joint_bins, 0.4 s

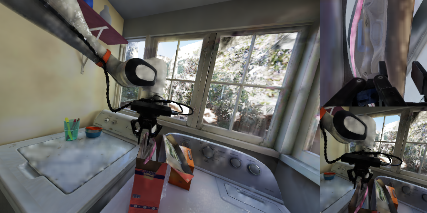R joints -19 22 -8 -89 4 110 -55, 602 -285 219, -2 1 -100, -45 89 2, 36. Camera 263 -471 418, 92 37 -8, 38 -91 17

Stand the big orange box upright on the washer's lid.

128 129 128 123 128 135 127 92
